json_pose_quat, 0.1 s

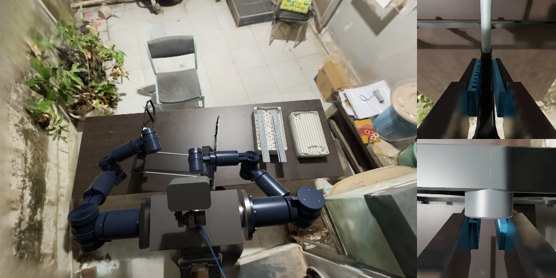R 271 -87 119, -4 -29 -96, -99 12 0, 11. L 402 335 166, 6 41 -91, -99 16 1, 11. Camera 1 -48 1277, 37 -2 -93, -8 -100 -1
{"right": {"position": [0.271, -0.087, 0.119], "rotation": [0.111, 0.654, -0.742, 0.097], "gripper": 0.011}, "left": {"position": [0.402, 0.335, 0.166], "rotation": [0.157, -0.632, 0.745, 0.141], "gripper": 0.011}}

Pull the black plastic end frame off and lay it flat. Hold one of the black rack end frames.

{"right": {"gripper": 0.000}, "left": {"position": [0.416, 0.341, 0.176], "rotation": [0.157, -0.636, 0.743, 0.137], "gripper": 0.000}}
